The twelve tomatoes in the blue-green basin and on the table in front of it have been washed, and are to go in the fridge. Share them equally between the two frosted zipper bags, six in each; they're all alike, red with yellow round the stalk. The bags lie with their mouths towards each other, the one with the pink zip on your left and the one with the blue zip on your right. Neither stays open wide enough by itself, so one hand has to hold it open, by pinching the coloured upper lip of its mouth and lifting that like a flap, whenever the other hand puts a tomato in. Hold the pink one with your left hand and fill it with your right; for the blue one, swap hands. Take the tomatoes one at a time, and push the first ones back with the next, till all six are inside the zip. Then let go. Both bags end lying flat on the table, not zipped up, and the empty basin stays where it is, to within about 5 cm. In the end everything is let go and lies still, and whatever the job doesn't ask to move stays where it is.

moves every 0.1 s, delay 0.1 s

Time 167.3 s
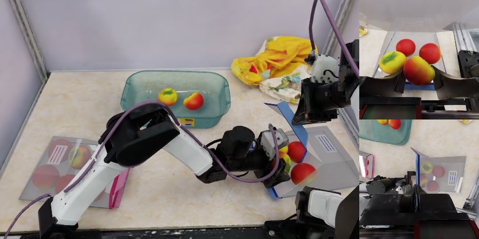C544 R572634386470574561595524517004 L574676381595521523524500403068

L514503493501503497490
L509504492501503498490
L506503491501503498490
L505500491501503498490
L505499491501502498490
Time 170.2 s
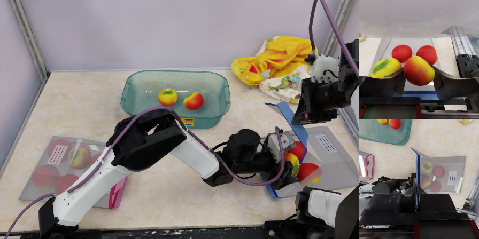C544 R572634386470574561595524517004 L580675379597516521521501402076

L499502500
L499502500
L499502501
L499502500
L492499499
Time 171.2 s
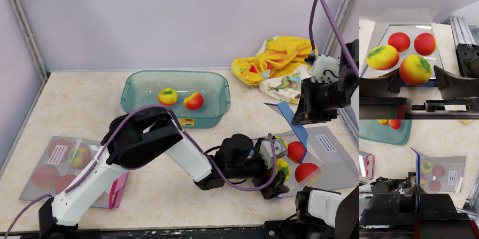C544 R572634386470574561595524517004 L572679376595523520520500402086

L452439526502500493500
L448451537502499495500
L447466543
L446477542
L447481539499502503500
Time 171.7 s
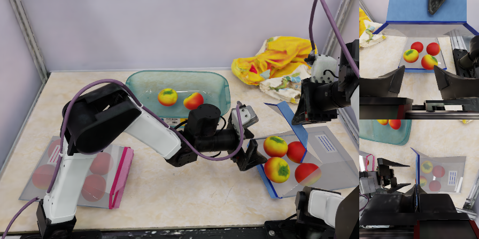C544 R572634386470574561595524517004 L555660386596516523523501403086

L447482537497502505500
L447482536496501507500
L447485536494499510500
L448488536493497512500
L449487538492496514500
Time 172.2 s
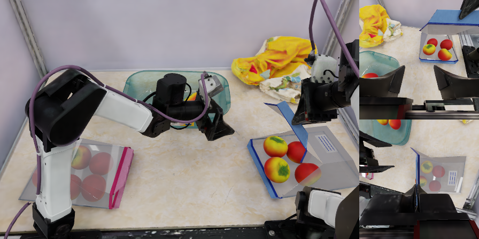C544 R572634386470574561595524517004 L532651407594521527528500404086

L449485540492495515500
L448486540491494516500
L446490540490493517500
L445495537489492518500
L444503537488492519500
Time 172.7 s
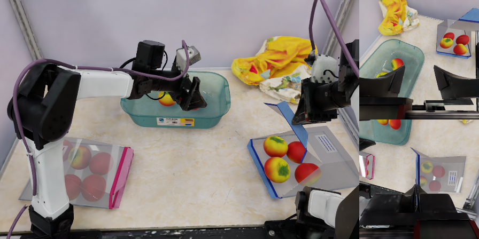C544 R572634386470574561595524517004 L515644425587534535538499407086

L444513537486492520500
L444530536484491521500
L444542534483491522500
L448549528484490521500
L453549524486490520500
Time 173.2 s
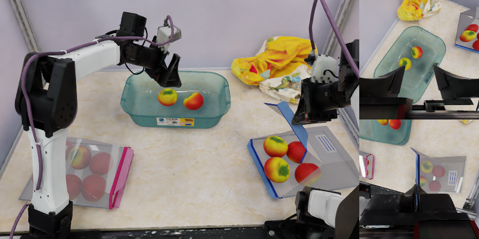C544 R572634386470574561595524517004 L494643445573554542550500413086

L460546518488491518500
L466541516489491516500
L471533514491492514500
L474527512492493512500
L480519506494495509500
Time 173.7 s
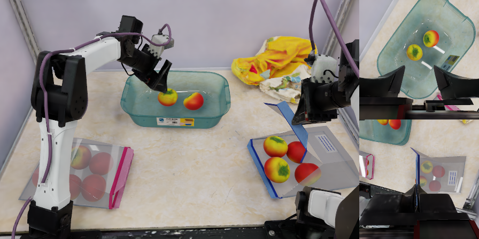C544 R572634386470574561595524517004 L483655453559569542558500418086

L485513501495496506500
L489510498496497504500
L492507498497498503500
L492507498497498503500
L493507498497498502500
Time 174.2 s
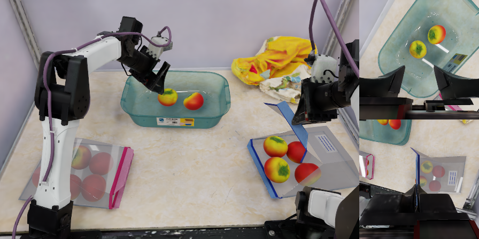C544 R572634386470574561595524517004 L479659455554573542560501420086

L494506498497499502500
L495505499
L497504500
L499502500
hold
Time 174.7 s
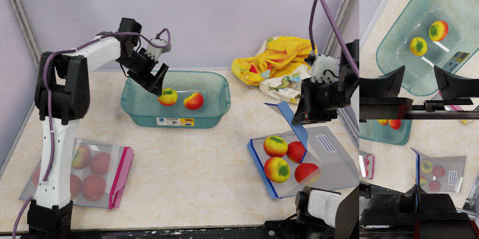C544 R572634386470574561595524517004 L477661454552576540561500421086

L501498501
L501497501
L501498501
hold
hold
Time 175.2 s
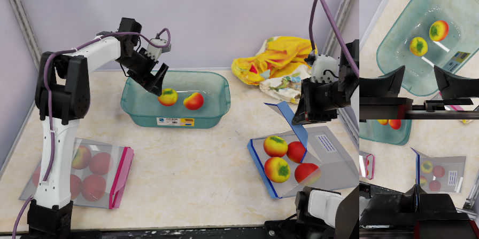C544 R572634386470574561595524517004 L477660455552575540561500421086

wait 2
L504506502500498500500
L508512505500497500500
L514522510500494500500
L518532514500492500500
L522534515500492500500
L523532515501492499500
L522526516502493499500
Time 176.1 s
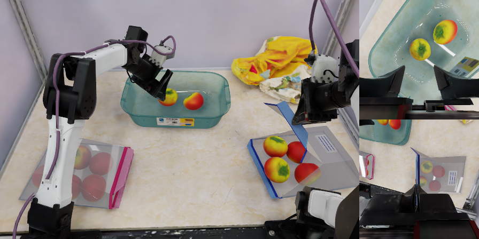C544 R572634386470574561595524517004 L480670458548577541565500424086

L520519519503494498500
L518515520503496498500
L518513518503497497500
L516512514503497498500
L516511511502498498500
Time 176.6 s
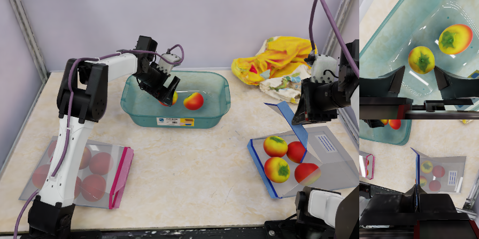C544 R572634386470574561595524517004 L485679463547577543567501426086

L515508509502498498500
L513504509502498498500
L510501506502498498500
L508498505502498498500
L507498504502498498500
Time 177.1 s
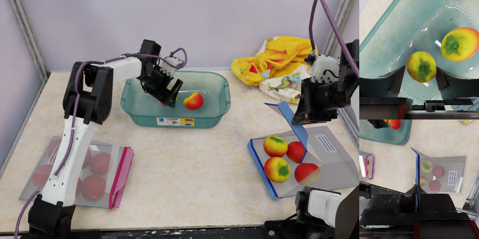C544 R572634386470574561595524517004 L487684465547577544567501426086

L507497503502498498500
L507498503502498498500
L507498503
L504500501
L502501500
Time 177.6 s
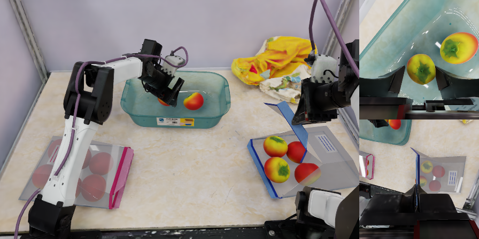C544 R572634386470574561595524517004 L489683466547575546568501427086

L500502499499500500460
L499502499499500501460
L499502499499500501460
L498502498499500501460
L499502498499500501460
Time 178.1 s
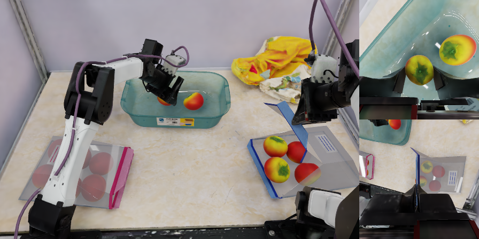C544 R572634386470574561595524517004 L490682466548575546569501428073

L499502498499500501460
L499502498
L499502498
L499502498
L499502498
L499502498
L499502498
L499502499
L499502499
L499502499
L499502498
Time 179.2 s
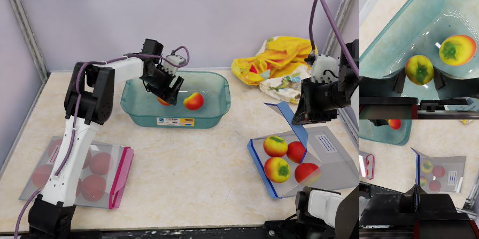C544 R572634386470574561595524517004 L490682466547575546569501428073

L499502499
L499502499
L499502499
L499502499
L499502499
L499502499
L499502499
L499502499
L499502499
L499502499
L499501499
L499502499
L500502498
L500501498
L500502498
L499494499500501499490
L499487499
L501472498501503497490
L503457496502505494490
L507436493504507491490
L510414493507509488490
L515393493511511484490
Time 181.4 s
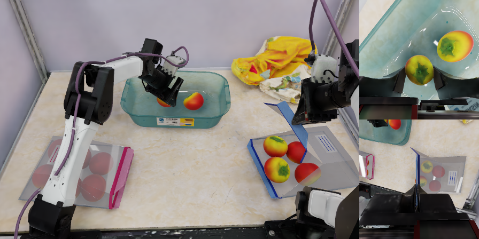C544 R572634386470574561595524517004 L489682463548578541568497426073

L520374496516512481490
L526367491520513478490
L530370481521513476490
L534388465520514476490
L538408452519515476490
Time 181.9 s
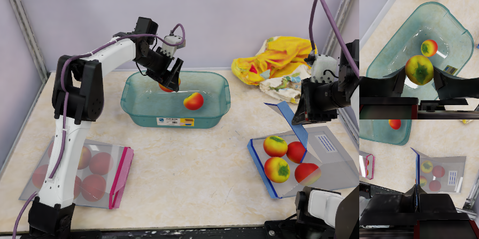C544 R572634386470574561595524517004 L493657457561568539560492420073

L545426445518516475490
L550433443519516474490
L550436445520515472490
L548435446522514471490
L547436448522513470490
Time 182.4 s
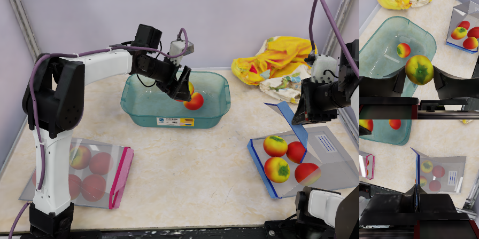C544 R572634386470574561595524517004 L505650432577556532546488412073

L548436447523513470490
L549441448522512470490
L550446448521511471490
L551454451519510472490
L551460455519508473490
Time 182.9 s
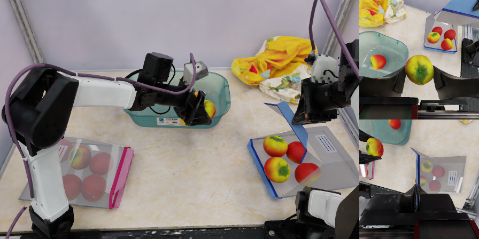C544 R572634386470574561595524517004 L521650408589538524530489405073

L551469464518505474490
L552478472517503475490
L552494485514501478490
L550507493511499482490
L548509501510497484490
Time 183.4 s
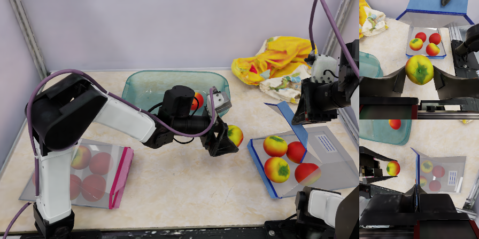C544 R572634386470574561595524517004 L539660391595526517519494402073

L549503505510497484490
L553490509511497482490
L558478513511497480490
L558469514511498479490
L556470513509498482490
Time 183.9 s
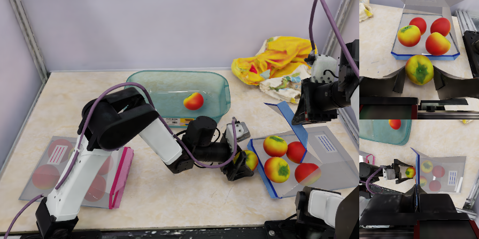C544 R572634386471574561596524517004 L553681389595526517519496402073

L550475512507498485490
R497498500 L548478510505498488490
R495496500502498503496 L542481508504498490490
R494494501503498503496 L538484506502499492490
R494494502503498503496 L531487504501499494490
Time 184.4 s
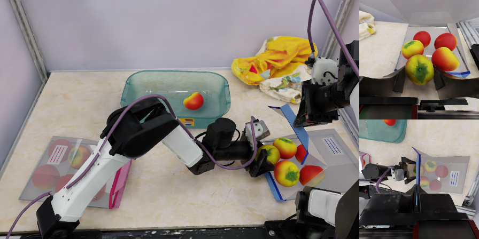C544 R574636386473576559596523514005 L569680393597515519520501402073

R494494502503498502496 L526488504500499495490
R495494502503498502496 L520490503500499496490
R495495502502498502496 L517491502500499497490
R496496502502498501496 L512492501500499497490
R497496503 L509492500
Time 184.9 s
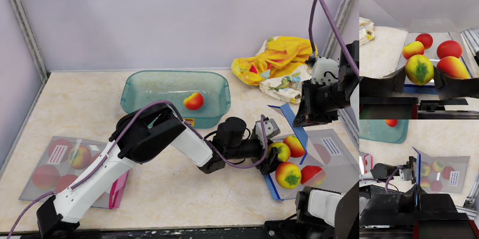C544 R573635385472576559596524515004 L576679395597513519519501402073

R498497503 L506493499
R498497503 L506493498
R498497503 L506493498
R498497502 L506493498
R499497503 L506493498
R500497503 L505493498
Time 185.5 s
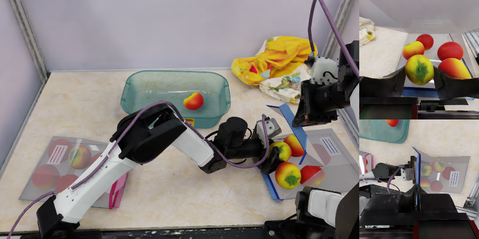C544 R573635385471575559596524515004 L577679396597512520520501402072

R500497503 L504493498
R500497502 L503493498
R500497502 L502494498
R501498502 L502494498
R502499502 L501495498
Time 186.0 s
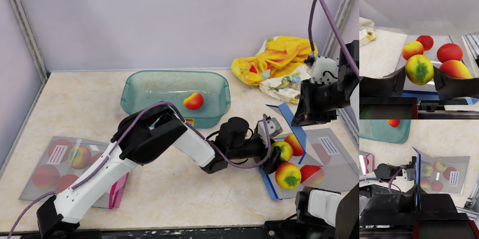C544 R572635385470575559595525516004 L578678396597512521521500402072

R502499502 L500496499
R503499502 L500496500
R503500502 L500496500
R503500502 L500497500
R503500501 L500497499
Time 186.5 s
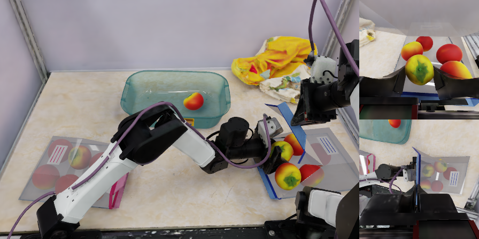C544 R572635386469575559595526517004 L578678395597511521521500402072

R503500501 L500497500
R503500501 L500497500
R503500501 L500497500
R503500501 L500497500
R503500501 L500498500
R503500501 L500498500
R503501501
R502501501
R502501501
R502501501 L500498499500500500515
R502501501 L500499499500500500515
R502501501 L500499500500500500514
R502501500
R502502500
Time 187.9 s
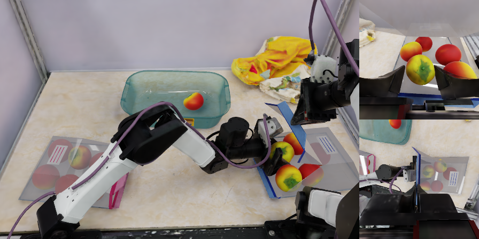C544 R572634386469574560595526517004 L578678395597511521521501402086

R502502500
R502502500
R502502500 L493496499
R502501500 L487494498
R502501500 L477483496
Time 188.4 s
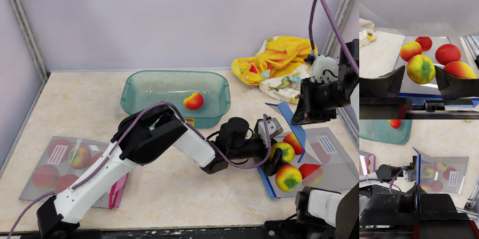C544 R572634386469574560595526517004 L578678395597511521521500402086

R502501500 L471466497
R502502500 L468440500501498499500
R502501500 L466425502501496500500
R502502500 L460426511499494504500
R502502499 L452437521497492509500
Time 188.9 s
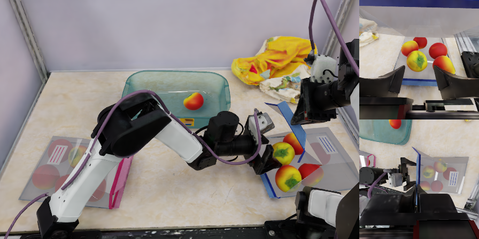C544 R572634386469574560595526517004 L568666390597514520521500402086

R501502499 L443461536495489515500
R501502498 L437484545492488521500
R501502498 L434502548490488525500
R501502498 L435507547490488526500
R501502498 L438501548491489525500
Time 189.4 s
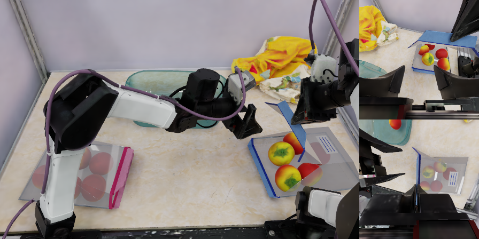C544 R572634386470574560595525517004 L549647403591527531533497406086

R501502498 L439492548493490523500
R501502499 L438490548493491522500
R501502499 L435492547493491522500
R500502499 L434498545493492521500
R501502499 L435506544492493521500
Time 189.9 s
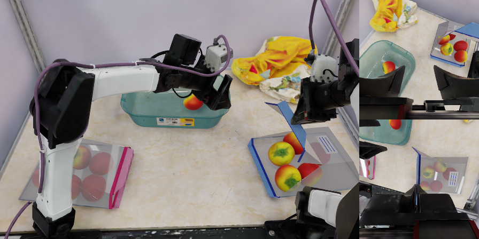C544 R572634386470574560595525517004 L528641422578548540547497412086

R501502499 L437522543492494520500
R501502499 L439537542490495520500
R501502499 L445550534491497517500
R501502499 L452552529492499513500
R501502499 L463547522495501509500
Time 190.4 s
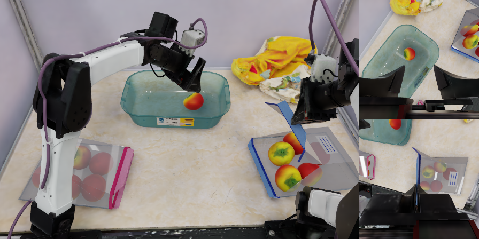C544 R572634386470574560595525517004 L507645440564563544557499418086

R501502499 L471542519498503506500
R501502499 L477538515498503504500
R501502499 L480536513499503503500
R500502499 L486529510499503502500
R500502499 L490522507500502502500
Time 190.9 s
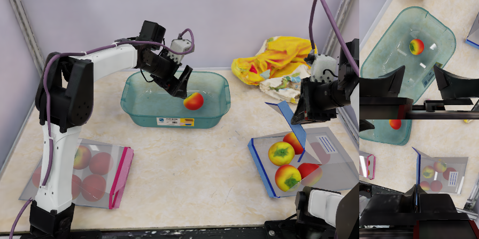C544 R572634386470574560595525517004 L498655445561567542557499418086

R500502499 L493516505
R501502499 L494514503
R500502499 L493514503
R500502499 L493514502499501502500
R500502499 L493513502
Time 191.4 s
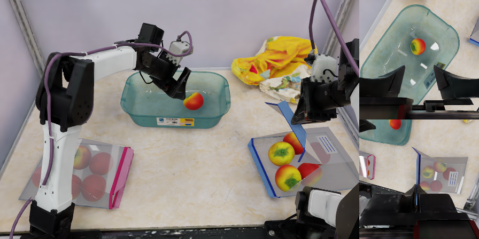C544 R572634386470574560595525517004 L498657446562567542556500417086

L494511502
R500502499 L496506501
hold
hold
L501498499
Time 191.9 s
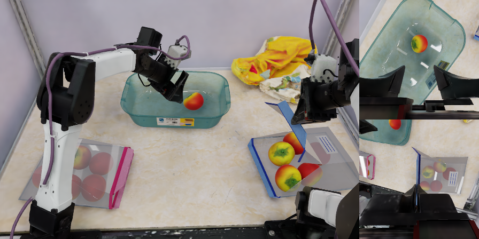C544 R572634386470574560595525517004 L496660447561568541556500417086

L501498499
L501498500
L501498500
L501498500
L501498500
L501498500
L501498500
L501498500
L501498500
L501498500
L501498500
L500498500
hold
L506505504
L512512507
L521523514
L530533520
L533534521
L531531521
